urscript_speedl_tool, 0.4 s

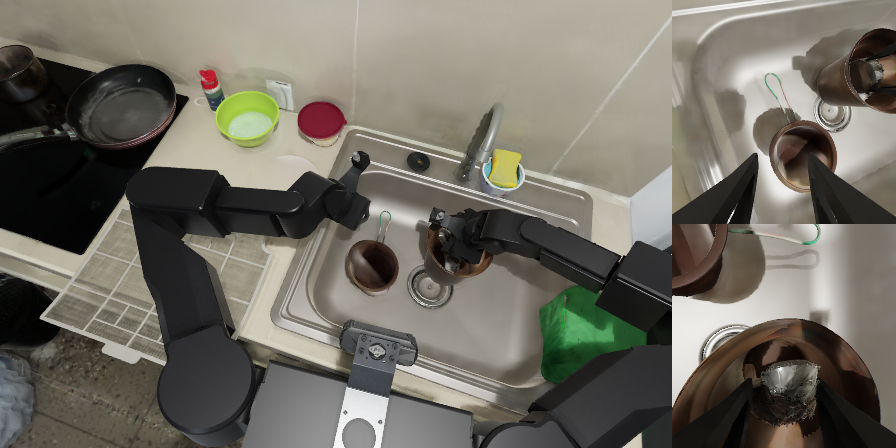R 259 825 391, -28 91 31, 39 -18 90, 48. L 47 735 414, 45 85 25, 76 -22 -61, 39. Base. Camera 860, 0 88 47, 100 0 0

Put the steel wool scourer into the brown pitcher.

speedl(in_tool([0.000, -0.003, 0.032, 0.00, -0.01, -0.02]), a=5) # right
rq_move(229) # right
speedl(in_tool([0.000, 0.000, 0.000, 0.00, 0.00, 0.00]), a=5) # left
rq_move(154) # left
set_base([0.000, 0.000, 0.000])
